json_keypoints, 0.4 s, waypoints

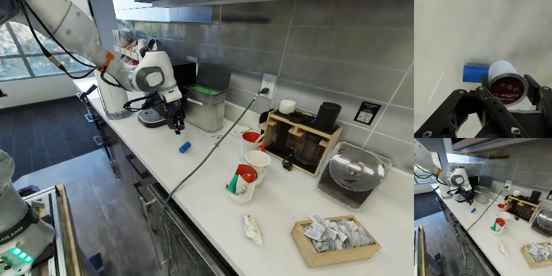R 611 82 94, 16 -10 -98, 84 53 8, 49. Camera 246 -573 521, 53 65 -54, 78 -62 1
{"arm": {"points": [591.3, 94.3, 211.4, 582.0, 63.3, 90.8, 639.9, 100.0, 96.5]}}

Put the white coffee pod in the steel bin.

{"arm": {"points": [647.4, 140.0, 341.8, 694.0, 140.0, 230.3, 718.0, 149.6, 244.2]}}
